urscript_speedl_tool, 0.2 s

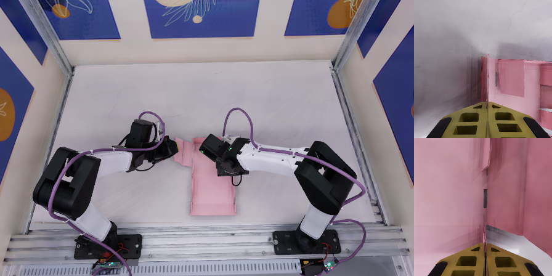R 77 924 428, 9 92 37, 99 -10 1, 1. L -121 920 496, 61 67 42, 74 -68 1, 1. Camera 964, -1 86 51, 100 1 0

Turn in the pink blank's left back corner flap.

speedl(in_tool([0.021, 0.000, 0.000, 0.04, -0.65, -0.07]), a=5) # right
rq_move(255) # right
speedl(in_tool([0.000, 0.000, 0.000, 0.00, 0.00, 0.00]), a=5) # left
rq_move(255) # left
